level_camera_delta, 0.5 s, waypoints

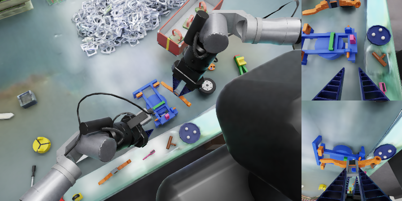R 101 795 335, -25 94 -22, 75 5 -66, 26. L -6 851 217, 59 71 39, 55 0 -84, 32. Camera 918, 0 94 35, 100 0 0

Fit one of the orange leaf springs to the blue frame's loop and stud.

R494504501494517501474 L500500500500500500499
